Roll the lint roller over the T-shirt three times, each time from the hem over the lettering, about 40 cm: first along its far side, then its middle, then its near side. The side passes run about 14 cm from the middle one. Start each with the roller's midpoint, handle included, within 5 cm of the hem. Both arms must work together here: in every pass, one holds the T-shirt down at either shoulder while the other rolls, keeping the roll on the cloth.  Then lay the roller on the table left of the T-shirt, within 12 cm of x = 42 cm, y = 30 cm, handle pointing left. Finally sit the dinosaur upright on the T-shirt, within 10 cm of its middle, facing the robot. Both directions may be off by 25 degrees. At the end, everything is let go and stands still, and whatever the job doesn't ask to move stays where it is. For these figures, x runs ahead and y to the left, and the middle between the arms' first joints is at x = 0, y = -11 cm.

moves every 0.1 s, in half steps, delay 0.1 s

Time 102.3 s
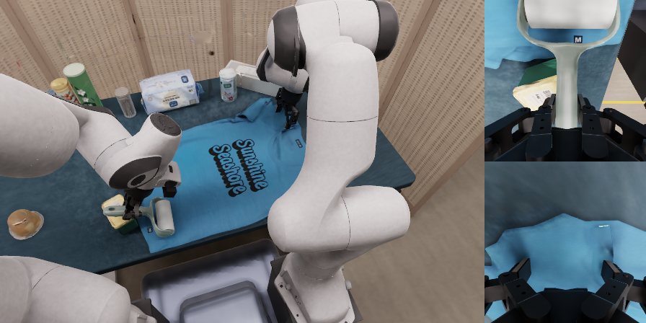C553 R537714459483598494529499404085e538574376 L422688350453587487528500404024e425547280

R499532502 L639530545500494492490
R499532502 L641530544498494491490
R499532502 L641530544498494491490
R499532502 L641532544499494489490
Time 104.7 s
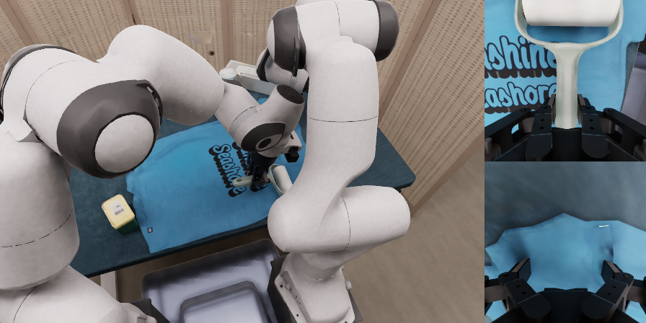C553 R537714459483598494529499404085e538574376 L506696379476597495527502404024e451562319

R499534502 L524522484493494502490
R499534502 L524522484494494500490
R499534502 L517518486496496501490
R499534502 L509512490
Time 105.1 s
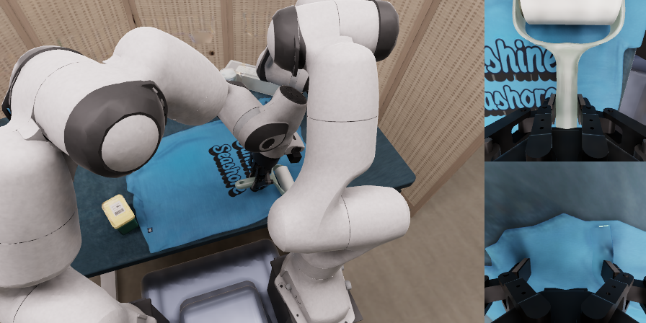C553 R537714459483598494529499404085e538574376 L508697379476597493530501404024e452564320

R499534502 L502506492
R499534502 L499500496
R499534502 L497498497
R499534502 L496498499
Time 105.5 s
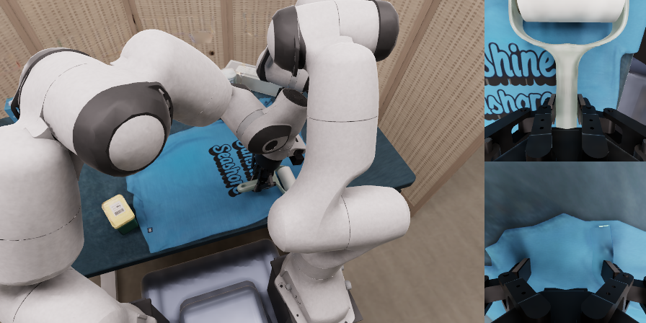C553 R537714459483598494529499404085e538574376 L509699378476597492530500405024e453565321

R499534502 L496498499
R499534502 L496498499
R499536502 L496498499
R499536502 L496498499
R499536502 L496498499
R499536502 L496498499
R499536502 L496498499
R499536502 L496498499
R499536502 L496498499
R499536502 L496498499
R499536502 L498498499
R499536502 L498498499
R499536502 L496496499
R499536502 L496494499
R499536502 L492482500
R499536502 L488468498501500496490
R499530502 L469450499502500494490
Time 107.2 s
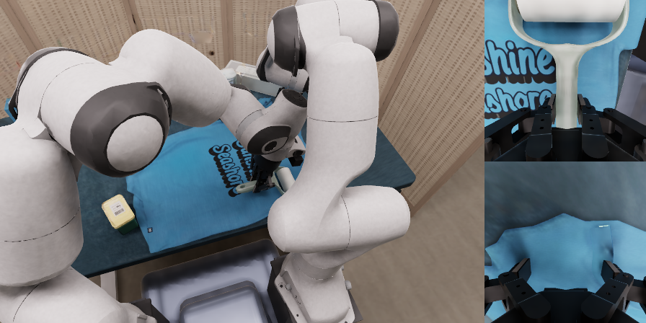C553 R537714459483598494529499404085e538574376 L508698377475596491529499404024e452564320

R499524502 L453432503504498493490
R499504502 L414432508505498491490
R499484502 L383438513505498489490
R502456499501502498500 L348458520508498488490
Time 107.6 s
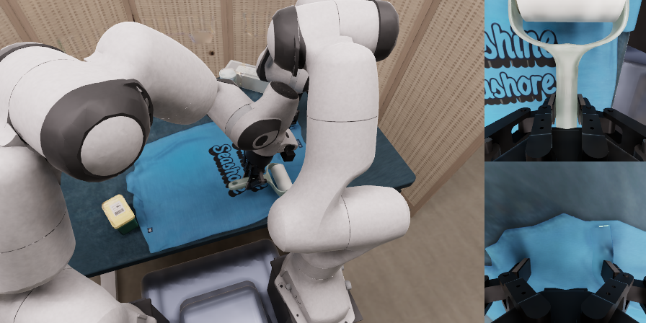C553 R537714460483598494529499404085e539574376 L501692376477597491529498404024e447559315

R503428497501504498500 L324474525508498486490
R513400483499514498500 L308486526508498486490
R522384469495522494500 L303492525508500486490
R535372454494532492500 L307492526510500488490
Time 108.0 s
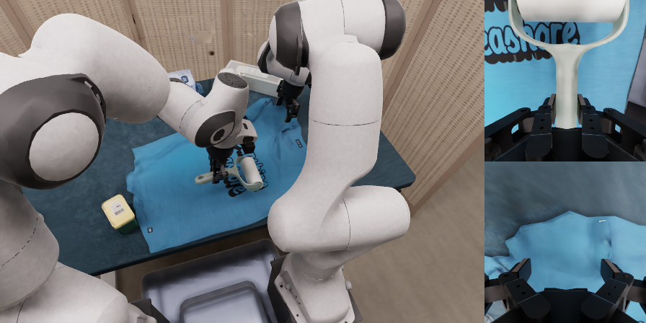C553 R538705461482598497525501403085e539570371 L474690380482598491529497404024e437553307

R540368443495540490500 L310492527510500488490
R542366435493546489500 L314492528510500488490
R541366431492548491500 L315492533510500488490
R541366431492550491500 L316492535510500488490
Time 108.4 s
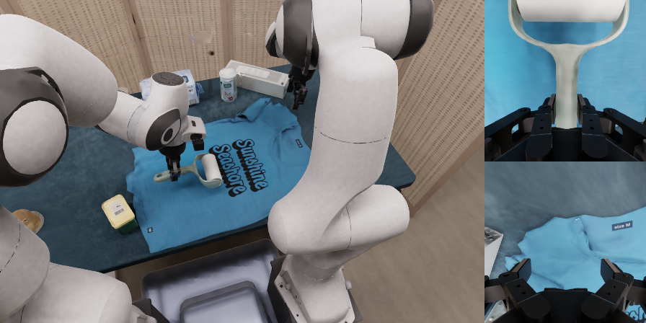C553 R544685458485599499505500400085e541560359 L444690382487599492529496404024e429550302

R541366431495550490500 L316494537512500489490
R543370432495550490500 L316496535512500489490
R541372433495550490500 L315498533509500490490
R546390428494550492500 L317502521509500490490
